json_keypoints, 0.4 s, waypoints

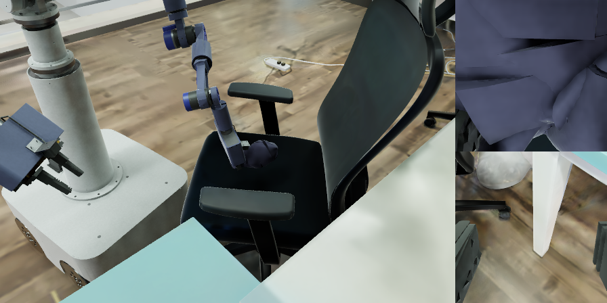R 374 -299 875, 63 34 -70, 48 -88 1, 41. L 397 227 555, 14 20 -97, 80 -59 -1, 30. Camera 906 -510 1353, -46 62 -64, 80 60 0
{"right": {"points": [299.1, -338.9, 959.0, 359.9, -272.0, 874.5, 388.8, -325.3, 874.9]}, "left": {"points": [379.4, 202.7, 671.5, 416.7, 212.2, 555.2, 376.6, 241.8, 555.4]}}

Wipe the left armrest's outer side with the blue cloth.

{"right": {"points": [299.2, -339.0, 958.8, 359.9, -271.9, 874.3, 389.0, -325.6, 874.7]}, "left": {"points": [378.8, 203.2, 665.0, 404.5, 221.1, 548.7, 388.4, 233.0, 548.7]}}
